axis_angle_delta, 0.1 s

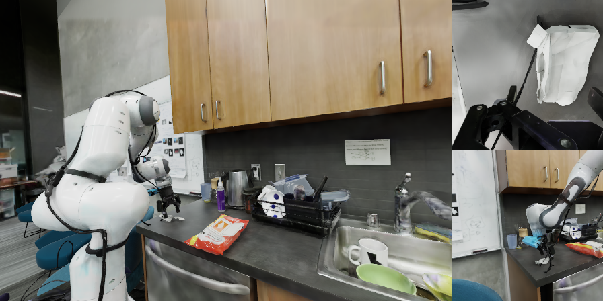R 455 301 163, 2 -28 -96, 99 12 -1, 89. Camera -175 -526 524, 82 57 -2, 57 -82 -6

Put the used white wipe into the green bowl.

position: 0.7 0.5 -1.3; rotation: 0.94 -0.33 0.11 1.1
